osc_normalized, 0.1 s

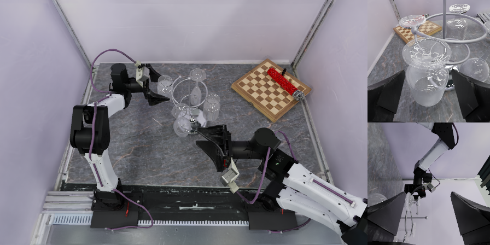R 137 -23 313, 1 100 1, 0 -1 100, 90. L 424 109 206, 7 -100 -2, -99 -7 -10, 89. Camera -167 9 952, 50 3 -87, 1 -100 -3

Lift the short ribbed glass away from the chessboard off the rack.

[0.000, 0.000, 0.000, 0.000, 0.000, 0.000, -1.00, 0.000, 0.000, 0.000, 0.000, 0.000, 0.000, -0.92]
